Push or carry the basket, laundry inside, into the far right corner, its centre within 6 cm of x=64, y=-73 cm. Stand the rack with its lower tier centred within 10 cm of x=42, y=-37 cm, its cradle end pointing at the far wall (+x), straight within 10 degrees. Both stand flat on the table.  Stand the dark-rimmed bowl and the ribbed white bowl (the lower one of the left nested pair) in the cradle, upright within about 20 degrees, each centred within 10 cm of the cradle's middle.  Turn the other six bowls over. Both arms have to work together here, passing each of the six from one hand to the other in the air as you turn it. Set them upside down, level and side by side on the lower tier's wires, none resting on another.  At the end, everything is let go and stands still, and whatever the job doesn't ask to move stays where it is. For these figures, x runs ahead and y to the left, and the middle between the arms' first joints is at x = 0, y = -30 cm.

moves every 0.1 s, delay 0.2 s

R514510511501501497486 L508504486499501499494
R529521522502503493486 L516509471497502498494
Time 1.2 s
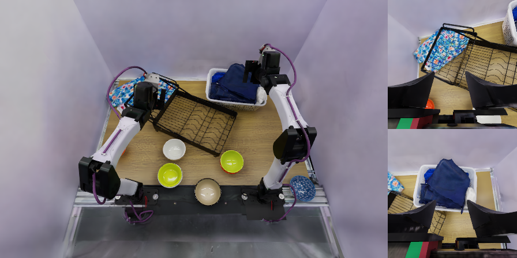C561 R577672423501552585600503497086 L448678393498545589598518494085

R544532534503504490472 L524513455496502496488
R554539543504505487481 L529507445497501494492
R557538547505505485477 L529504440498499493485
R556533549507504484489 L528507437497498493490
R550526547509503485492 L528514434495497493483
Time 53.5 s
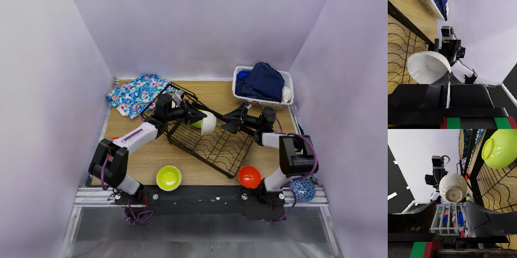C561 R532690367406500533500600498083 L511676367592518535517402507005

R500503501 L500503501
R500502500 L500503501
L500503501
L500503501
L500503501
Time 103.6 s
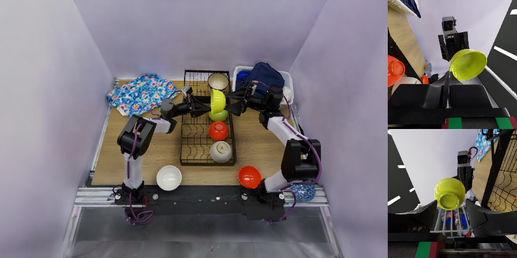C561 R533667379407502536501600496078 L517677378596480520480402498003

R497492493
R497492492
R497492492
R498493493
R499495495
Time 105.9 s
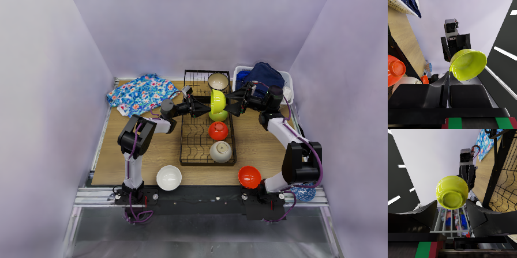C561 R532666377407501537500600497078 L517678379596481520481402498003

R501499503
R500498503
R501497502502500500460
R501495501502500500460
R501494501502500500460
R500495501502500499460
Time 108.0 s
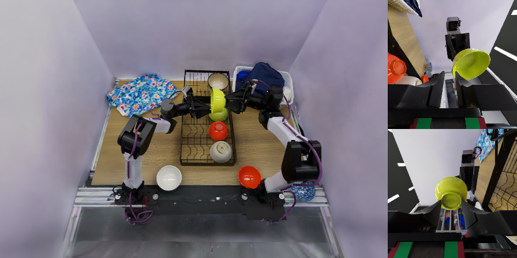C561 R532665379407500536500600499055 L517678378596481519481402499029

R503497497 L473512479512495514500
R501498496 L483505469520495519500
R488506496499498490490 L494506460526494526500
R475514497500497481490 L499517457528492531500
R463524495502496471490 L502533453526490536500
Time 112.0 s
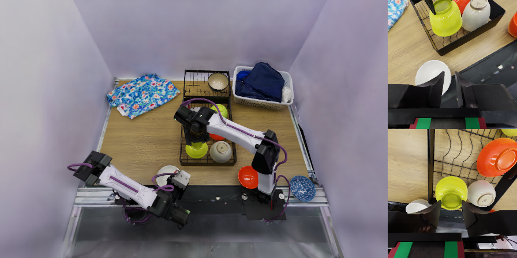C561 R505707347495595532598498520055 L485712303538543582587512453029

R487522500501500504490 L495525500
R487517502501500504490 L497521500
R490512502501500504490 L498516500
R491507502501500504490 L498514500
R493505501501500503490 L497511500
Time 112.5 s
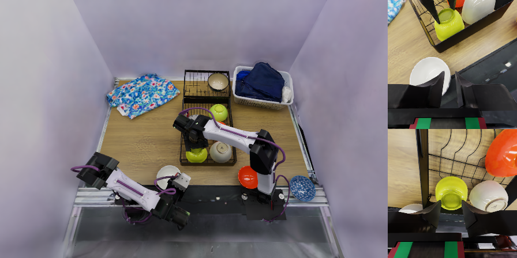C561 R504717345497595530598497521055 L484719303538543582587514453029

R494505501 L497510500
R495504500 L496509501
R496503500 L495508501
R496503500500500502517 L495508501500500500470
R496503500500500502517 L495507501500500500470
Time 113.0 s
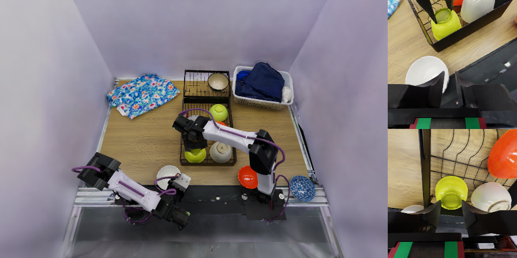C561 R503718345496595531598498521055 L485720303538543582587512453029

R497503500500500502517 L496506501500500500482
R497500500 L497505500499499500494
R498499500 L497505500498499500494
R498499500 L497505500498499501494
R498499500 L497505500
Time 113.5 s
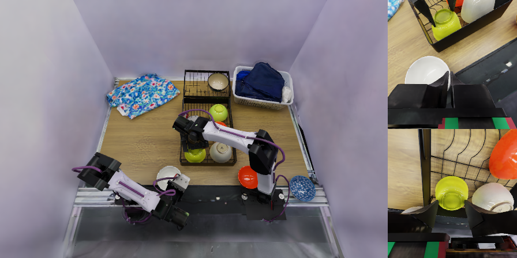C561 R503719345495595531598498520071 L484721303539542582587512452006

R498493500 L497493500
R499486500 L497481501
R506476495 L496466508498501501494
R513466491500501499500 L497451515499502500494
R529460482501503498487 L499439529502504500494
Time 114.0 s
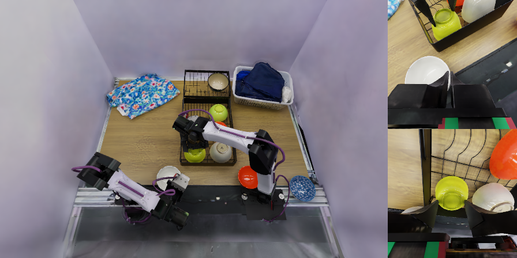C561 R502719345495595531598499520071 L484720303539543582587512452006

R541454475502505498487 L499436540505506502494
R555455467503506498478 L501441552508509505494
R568465462503507495487 L508443557509511505494
R575480460503508491479 L517449563509514505494
R576490460503509489487 L525452567510517504494
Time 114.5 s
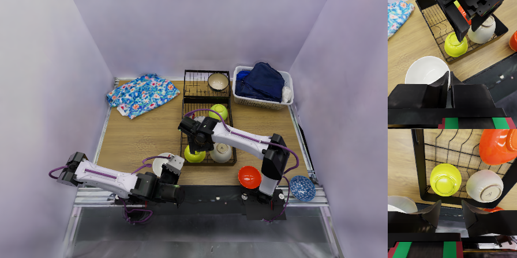C561 R511710337495595530598499518052 L481703317538543582589506455006

R576498461503509489486 L533452569510520502494
R575502463503509490494 L541447568511523498494
R571507467504509491500 L547441570512524494494
R566511470504509491500 L549436573514523490494
R555518477504508492500 L548433575515521489494
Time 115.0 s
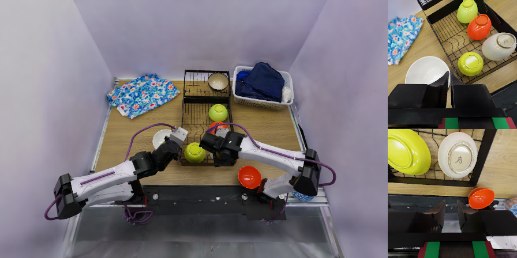C561 R536709320504595531599492510031 L481698344536548580587515452006

R547523483503507492500 L547432577517520488494
R532516493503505493500 L546433579518519489494
R519506499504503495500 L542435581518517489494
R508497504504502497500 L541437582519516490494
R507496505504501498500 L540437582519515490494
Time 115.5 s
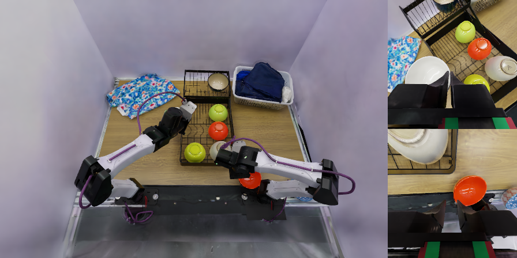C561 R552717310513595530599486503030 L491692372547547575580513442006

R508496505504501497500 L540442581519514491494
R508496505504500497500 L539445579519513491494
R508496504503500497500 L538450577519513492494
R507497502 L537455575519512492494
R505497500 L533461570517511494494
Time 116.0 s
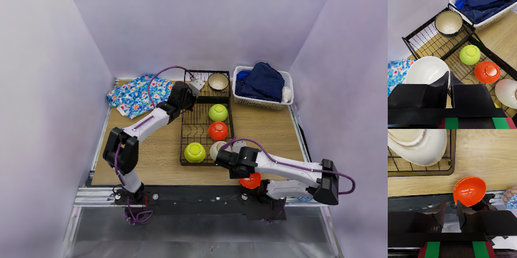C561 R553717311513594532599486502030 L503689401555543571575511435006

R504498499 L527467570516509495494
R503499499 L516477561512507497494
L509486552508506499494
L504486535507505500493
L500487530510504500492
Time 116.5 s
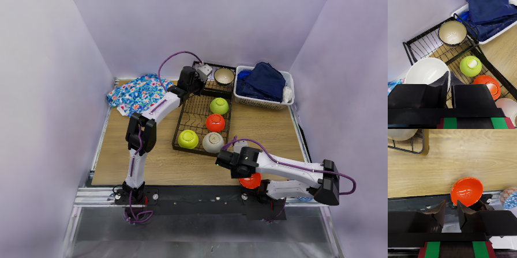C561 R554716311515593534599484502030 L514689423561540568571509431008

L496489526512503499492
L495489525512503499492
L495489525512502499492
L495489525512502500492
L495489525512502500492
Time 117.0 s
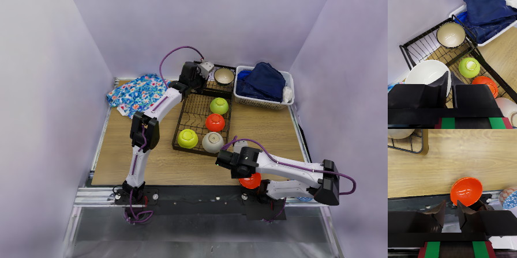C561 R554716311515593534599483502030 L516688425563542565570507429009

L495489525512502500492
L495489524513502499492
L495489524513502499492
L495489524513502499492
L495489524513502499492
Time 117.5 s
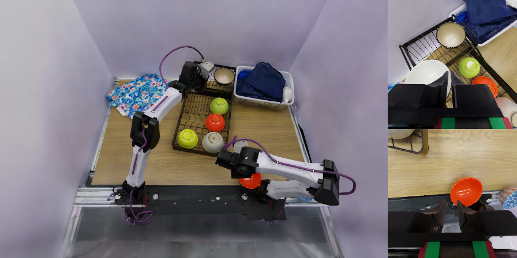C561 R554716311515593534599483502030 L516688425563542565570507428009

L495489524513502499492
R500500500 L500500500500500500492
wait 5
R489498506499491500500 L500490499
R479495513499483502500 L500480496
R466492521499474503500 L501474497503501499492
R456490528499468505500 L503468498505502497492
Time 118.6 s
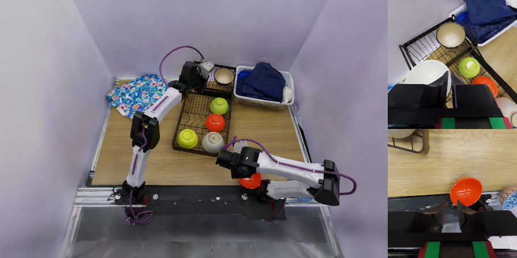C561 R554716311514593534598483505030 L516688425563543565570506428009

R450490531499463506500 L506463504510503494492
R446489533499459507500 L507459507513504492492
R444489534499456507495 L510457511517505490492
R442488534500455508495 L513455514522507487492
R440488534500454508495 L514454516524508486492
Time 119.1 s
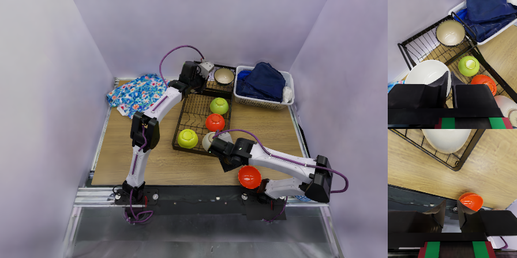C561 R540712322497594533591489540030 L515688425563544564569506428009

R440488534500453509500 L515452519527509484492
R440487534499453509500 L515453520526509486492
R441488533499454510500 L516453520525509487492
R446492529499457509500 L517454520525508489492
R450496525499460509500 L517454520525508489492
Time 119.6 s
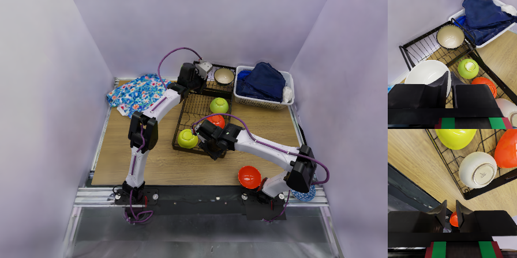C561 R521708335476594523560496580025 L515688425566538565569504428009

R461507518500468508500 L517454520525508490492
R469516513499475507500 L517454519525508490492
R480515507500484505500 L517455519525508490492
R484509505500490505500 L517454519526508490492
R488504504500494505500 L517455519526508490492
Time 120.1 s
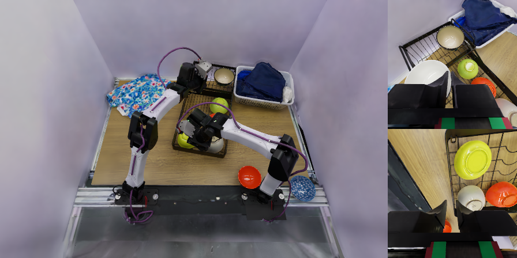C561 R507709344464593510526500597025 L515688425566537565569503428009

R490503503500497505500 L517455519525508490492
R491503503499498504500 L517454519525508491492
R492503503499499504500 L517455519525508491492
R494504502 L517455519525508491492
R495504501 L517455519525508491492
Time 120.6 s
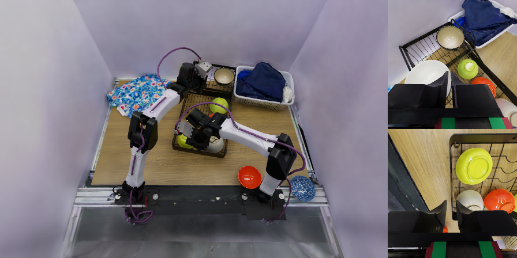C561 R505710344461592508520500598025 L515687425566537565569503428009

R498504500 L517455520525508491492
R500504499 L517454519525508491492
R501503499 L517454519525508491491
R502502499 L517455519525508491492
R502502499 L517454519525508491492
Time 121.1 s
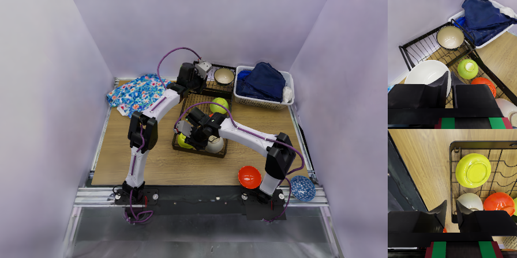C561 R503710345459591507519501598025 L515687425566537565569503428009

R502502499 L517454519525508491492
R502502499 L517455519525508491491
R502502499 L517454519525508491492
R502501499 L517454519525508491492
L517455519525508491492
L517455519525508491492
R500500500 L500500500500500500492
hold
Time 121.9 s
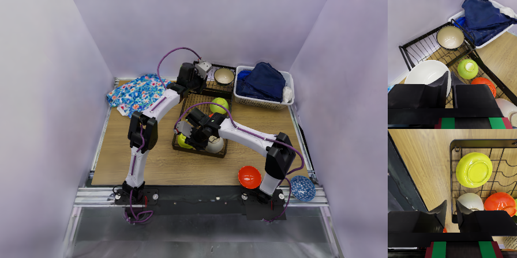C561 R503711345459591507519501598025 L515687425566537565569503428009

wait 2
L499486497
L498473493
L497460489
L496447486
L496436486503501499491
L497425489506501497492
L499427494510501495492
L500430497511501495491
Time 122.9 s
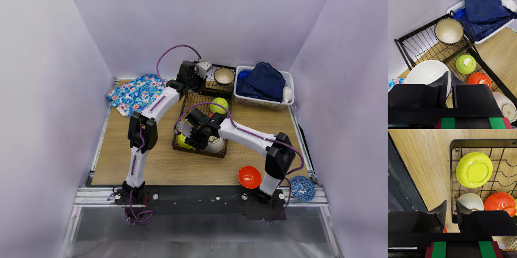C561 R503711345459591507519501598025 L513686422564546562570500428009

L500439497510501496492
L500441498510501496492
L502446501512501495492
L502458502510501495492
L502465501509501496492
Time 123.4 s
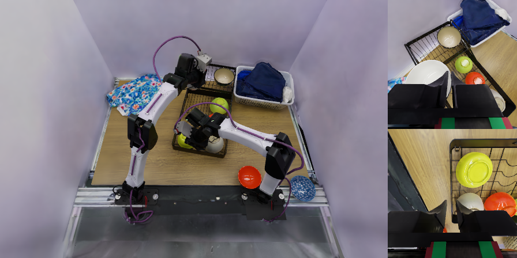C561 R503711345459591507519501598025 L513676421564545562570500428009

L502464501509501496492
L503463502510501496492
L502463502510501496492
L501466502509501496492
L501474501508500497492
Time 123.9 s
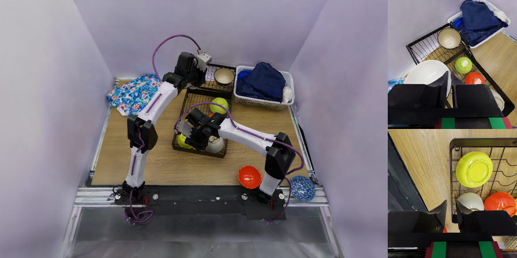C561 R503711345460591507519501598025 L513674421564544563570500428009

L501480500506500498492
L500483499505501498492
L499486498504500499492
L498488498
L499492498
